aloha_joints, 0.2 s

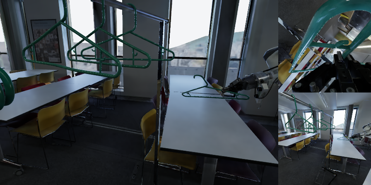R joints -13 -2 -33 -118 68 91 -63, 519 -177 463, 55 76 -34, -31 56 77, 8. Camera 56 728 710, 79 -55 -28, -57 -82 1
[-0.220, -0.040, -0.574, -2.061, 1.188, 1.582, -1.106, 0.10]

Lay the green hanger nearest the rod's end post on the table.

[-0.213, -0.099, -0.563, -2.189, 1.206, 1.743, -1.234, 0.00]
